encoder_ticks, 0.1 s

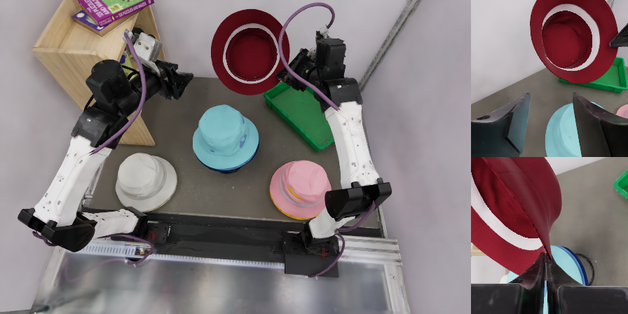R joints 13 93 111 -44 -14 38, 426 -145 396, 79 44 -43, 7 -76 -64, 0. L joints -24 68 89 -20 11 0, 332 127 480, 83 -56 0, -56 -83 0, 49. Camera -164 -47 958, 47 3 -88, 7 -100 0
2200,3102,3314,1549,1893,2479,0,1770,2825,3063,1816,2170,2050,49

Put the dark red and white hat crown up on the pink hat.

2225,2975,3188,1745,1926,2229,0,1770,2825,3063,1816,2170,2050,50
